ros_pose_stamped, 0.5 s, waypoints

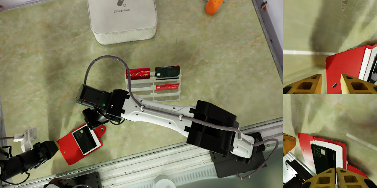R 210 186 59, -16 58 -80, 22 -77 -60, 0. L 152 344 21, 17 -51 -84, 28 -79 54, 22. Camera 144 17 808, 16 -4 -99, -23 -97 0
right_pose: {position: {x: 0.2102, y: 0.1858, z: 0.0592}, orientation: {x: -0.939, y: -0.131, z: 0.039, w: 0.316}}
right_gripper: {position: 0.0000}
left_pose: {position: {x: 0.1520, y: 0.3445, z: 0.0209}, orientation: {x: 0.946, y: 0.161, z: 0.045, w: 0.278}}
left_gripper: {position: 0.0220}

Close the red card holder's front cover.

right_pose: {position: {x: 0.2090, y: 0.1828, z: 0.0182}, orientation: {x: -0.947, y: -0.128, z: 0.051, w: 0.291}}
left_pose: {position: {x: 0.1530, y: 0.3457, z: 0.0196}, orientation: {x: 0.945, y: 0.152, z: 0.045, w: 0.286}}
left_gripper: {position: 0.0219}
